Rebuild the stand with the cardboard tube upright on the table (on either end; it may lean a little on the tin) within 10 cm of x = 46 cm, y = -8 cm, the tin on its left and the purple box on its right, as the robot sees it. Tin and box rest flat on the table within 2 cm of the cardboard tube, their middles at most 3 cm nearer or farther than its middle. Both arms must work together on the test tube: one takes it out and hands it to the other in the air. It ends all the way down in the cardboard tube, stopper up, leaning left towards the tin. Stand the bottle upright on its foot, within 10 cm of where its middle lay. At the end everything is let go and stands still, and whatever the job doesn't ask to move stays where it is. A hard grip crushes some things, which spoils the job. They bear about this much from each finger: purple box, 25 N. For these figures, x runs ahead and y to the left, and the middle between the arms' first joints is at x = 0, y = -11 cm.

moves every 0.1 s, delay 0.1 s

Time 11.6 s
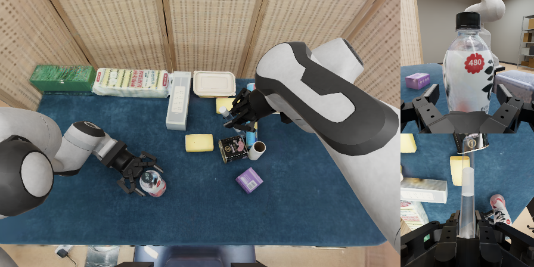C567 R526645325442582499501499400020e561545216 L469684284583499444444500417085e420581265

L498500499
L491498503
L485495508
L473490517
L463485524
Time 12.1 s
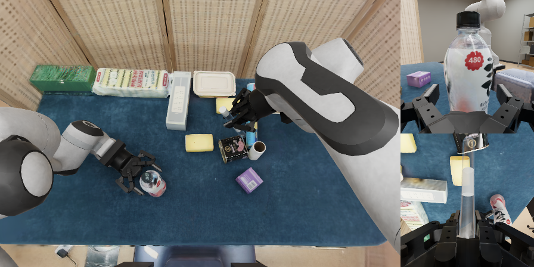C567 R526645325443582499501499400020e561545216 L467684286583501444444501417085e420581265

L464476532499499503500
L469470537500497507500
L485457543502493516465
L501444546504490522465
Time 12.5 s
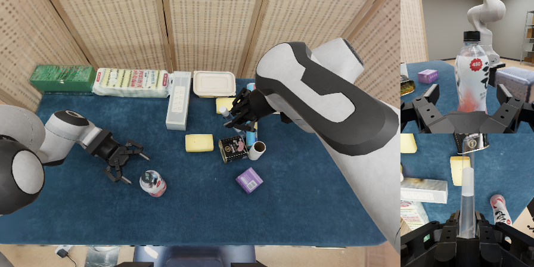C567 R526645325443582499501500400020e561545216 L457680296584504446446500416085e417580263

L520429547507486529465
L533419547509484533481
L548416536510482534500
L557418525510481532500
